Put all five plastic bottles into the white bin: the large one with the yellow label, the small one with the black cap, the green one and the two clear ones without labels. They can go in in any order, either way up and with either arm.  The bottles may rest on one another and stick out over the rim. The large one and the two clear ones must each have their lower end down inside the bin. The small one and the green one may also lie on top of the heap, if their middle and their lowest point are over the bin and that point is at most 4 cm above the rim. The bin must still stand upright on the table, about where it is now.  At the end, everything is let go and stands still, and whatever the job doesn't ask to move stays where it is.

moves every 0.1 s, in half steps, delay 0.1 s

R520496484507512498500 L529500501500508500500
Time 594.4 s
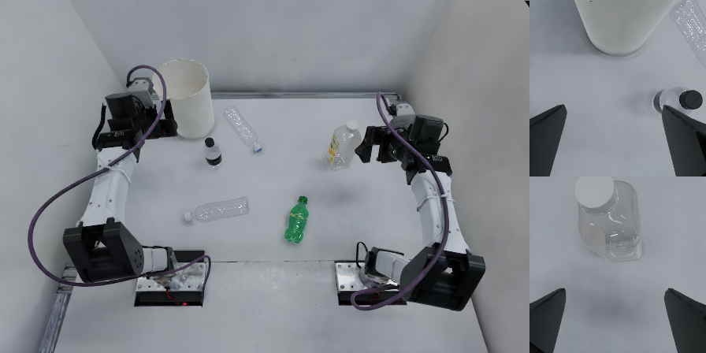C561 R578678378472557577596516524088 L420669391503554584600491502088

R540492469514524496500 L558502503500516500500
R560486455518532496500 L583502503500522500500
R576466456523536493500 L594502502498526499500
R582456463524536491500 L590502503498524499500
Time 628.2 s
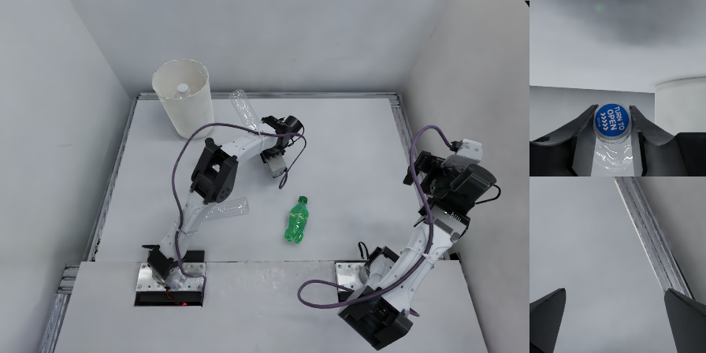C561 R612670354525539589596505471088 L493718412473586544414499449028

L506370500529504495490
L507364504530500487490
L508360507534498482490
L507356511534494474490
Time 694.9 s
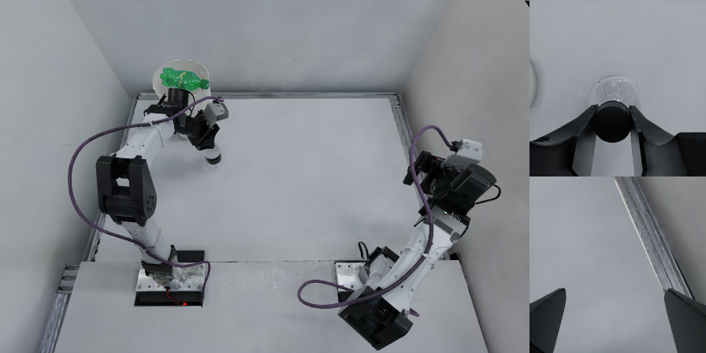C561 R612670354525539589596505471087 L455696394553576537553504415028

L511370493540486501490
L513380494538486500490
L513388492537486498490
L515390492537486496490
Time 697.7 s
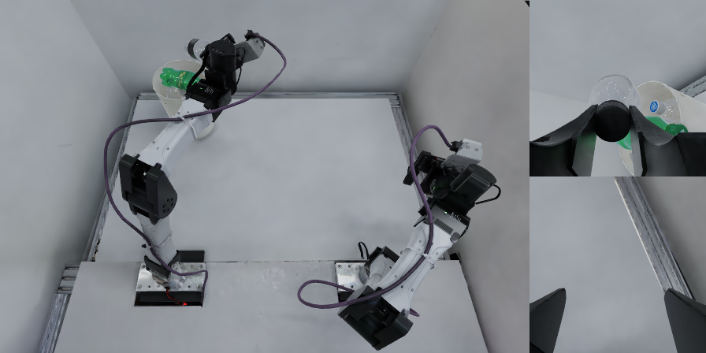C561 R612670354525539589596505471087 L460634432485510598554584499028

L430468552530438500490
L435462531527450496490
L433462522525454496490
L439462513525458496490
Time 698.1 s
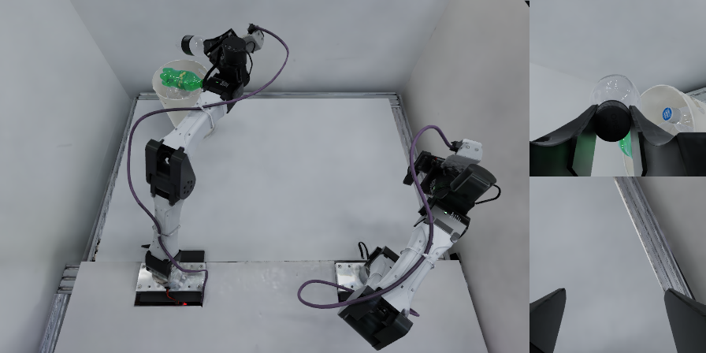C561 R612670354525539589596505471087 L456639443464504593547587514028

L445454513527462494490
L453464507523468493490
L456474504519472494490
L460472499519476494490
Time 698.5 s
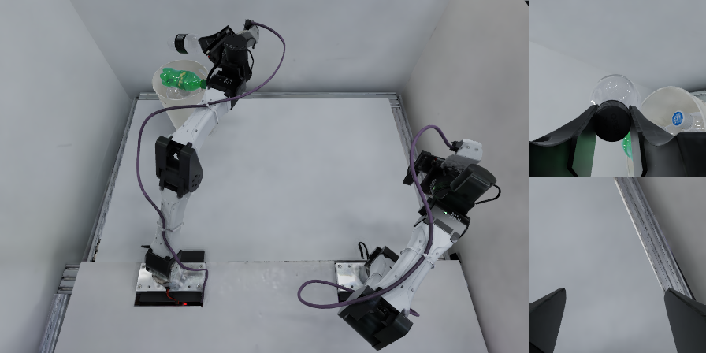C561 R612670354525539589596505471087 L451640447452499588543587524028

L461466497520478492490
L463466496520480492490
L465466497520480492490
L465468499520480492490
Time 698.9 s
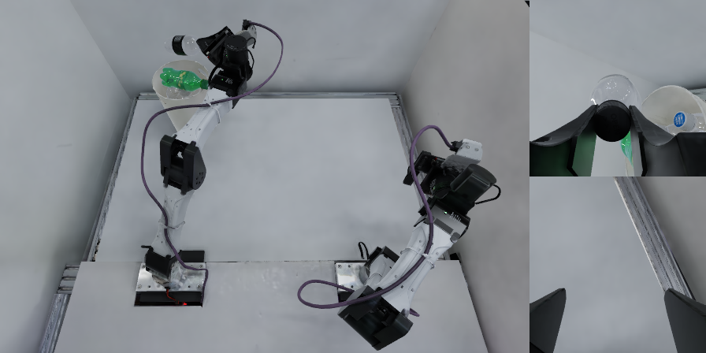C561 R612670354525539589596505471087 L449641449446498584540587528028

L466472499519480494490
L470472496517484493490
L473470491515486492490
L475462487515490492490
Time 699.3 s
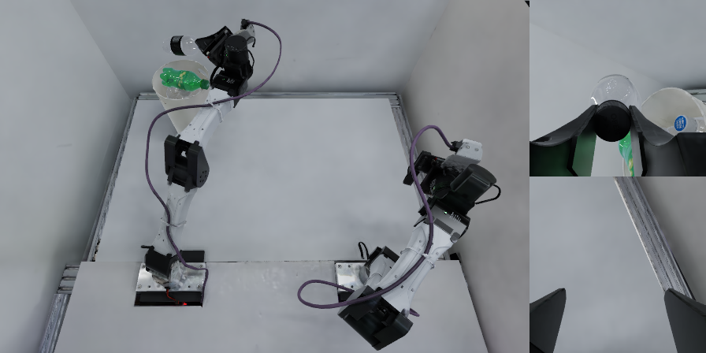C561 R612670354525539589596505471087 L447643451443496582538587531028

L477458486518490491490
L477460486515492492490
L477460486515492492490
L481462487515492492490
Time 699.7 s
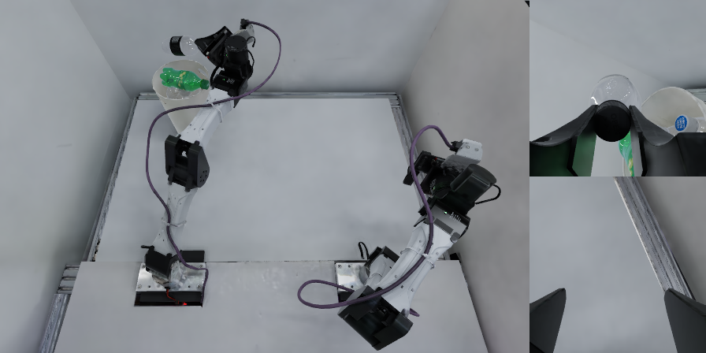C561 R612670354525539589596505471087 L447642450441495581538586533028

L485466489513494494490
L492474491508498494490
L499492497
hold
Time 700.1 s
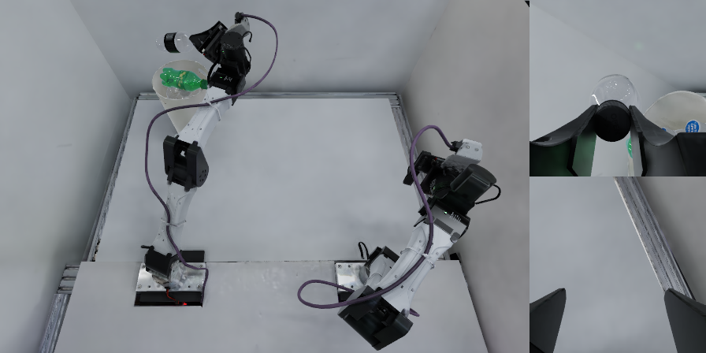C561 R612670354525539589596505471087 L444638449438492578539583540028

hold
L502520501
L502542501
L501566503
L502570501
L499554497510502497490
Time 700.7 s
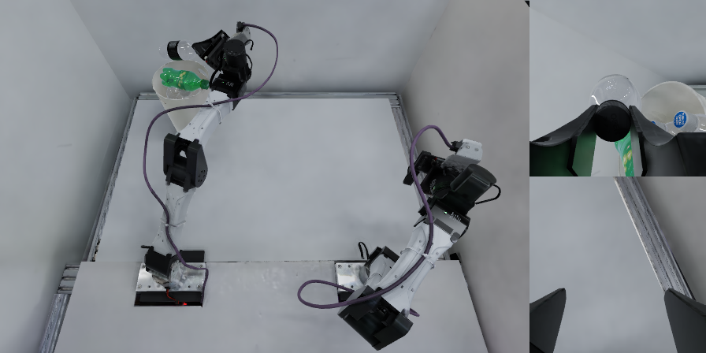C561 R612670354525539589596505471087 L444648450438495578538586535028

L498536493512502496490
L496516492515502494490
L495492490515502494490
L495486490515502494490
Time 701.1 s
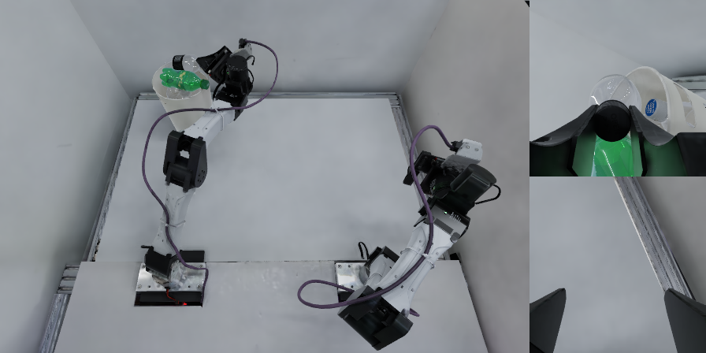C561 R612670354525539589596505471087 L445660450438496578537586534028

L495490490512502496490
L496496492510502497490
L496502494507502498490
L497504495
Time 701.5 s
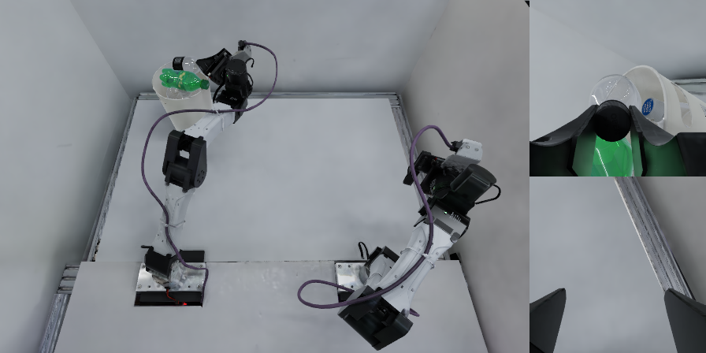C561 R612670354525539589596505471087 L444661449438494578539584537028

L497506495
L497510495
L497508495
L499504496
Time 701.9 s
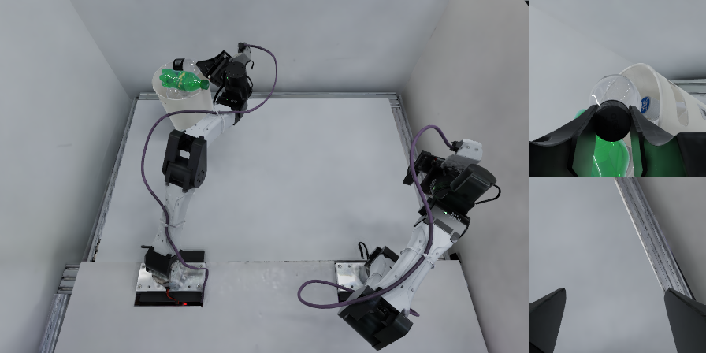C561 R612670354525539589596505471087 L444662449438493578539584539028

hold
L499496497
L499498497
L499498497
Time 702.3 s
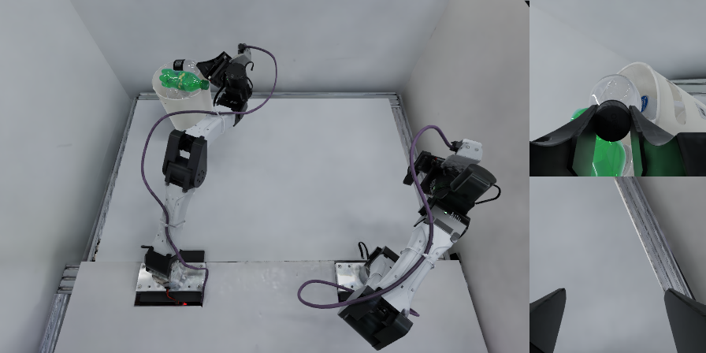C561 R612670354525539589596505471087 L444663449438493578539583539028

L499496497
L499492497
L499486497
L501488498
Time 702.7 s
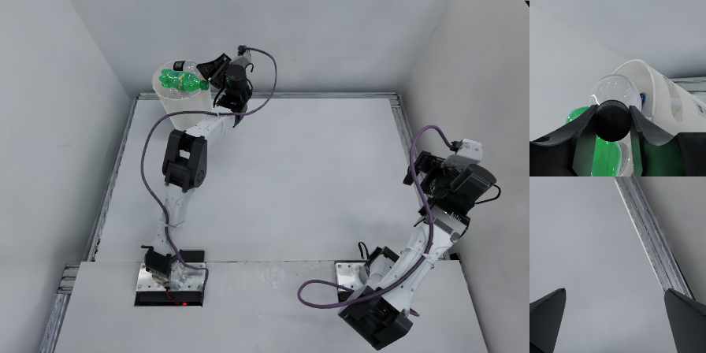C561 R612670354525539589596505471087 L444664449438493578539584538028

L500492500
hold
L501504503
L501504503
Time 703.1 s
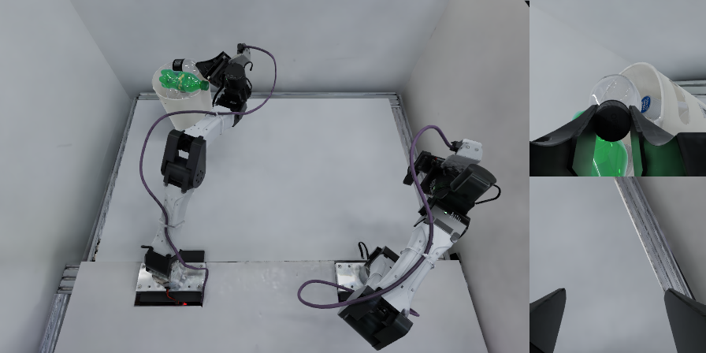C561 R612670354525539589596505471087 L444662449439492579540583539028

L502504501
L500504500498500499524
L500504500498500499524
L500504500498500499523
L500504500
hold
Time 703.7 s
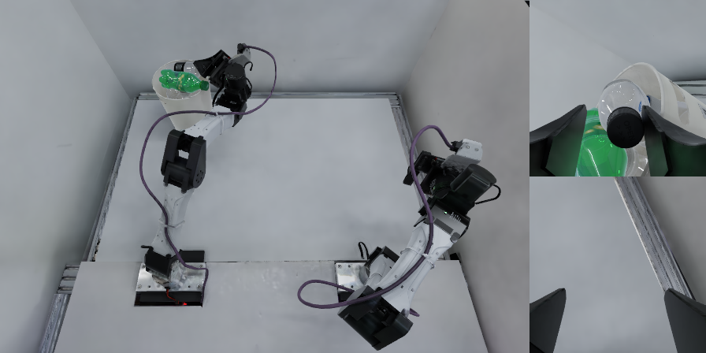C561 R612670354525539589596505471087 L444662449439492579540583539051

L500504500
hold
hold
hold
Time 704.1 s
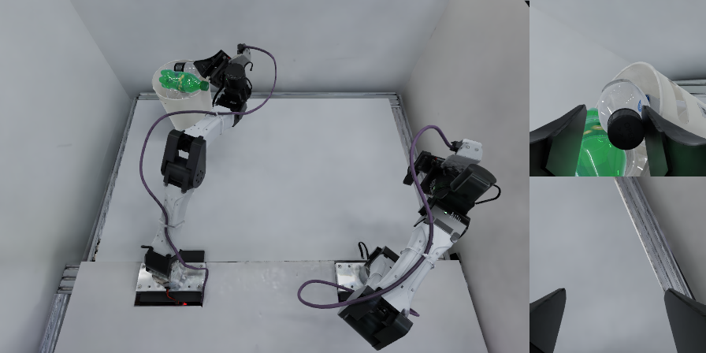C561 R612670354525539589596505471087 L444663449439493579540583539051

hold
hold
hold
hold
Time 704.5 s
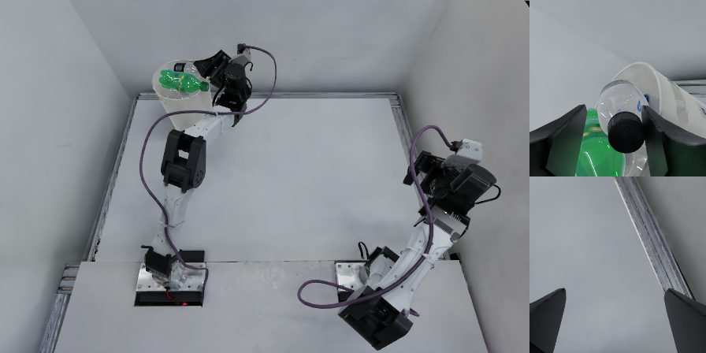C561 R612670354525539589596505471087 L444663449439493579540583539051

hold
L528498493
L555494487
L579490478
L598484474501502498500
L587480468499508489500
L564482467497512484500
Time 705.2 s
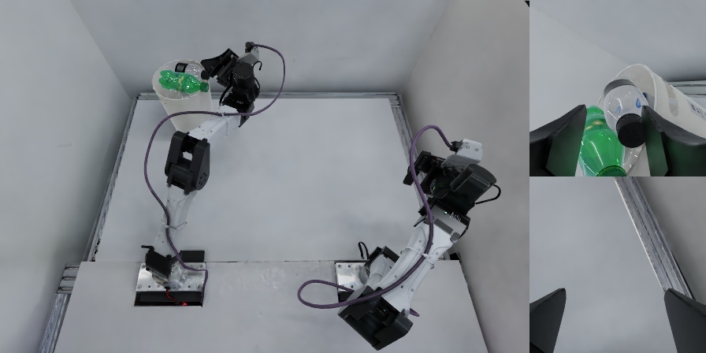C561 R612670354525539589596505471087 L453659446440493580542582539051

L530468462497512478500
L508438452501510471500
L501422448507512467500
L507424448508514463500
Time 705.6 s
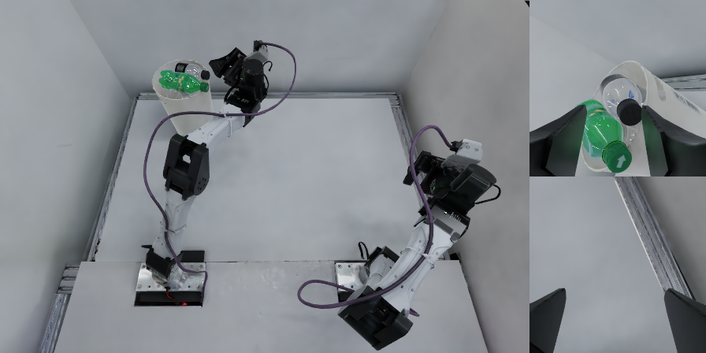C561 R612670354525539589596505471087 L459653440444499583552578536051

L510464465503512473500
L518506485496510486500
L523536501491508497500
L525546508489506502500
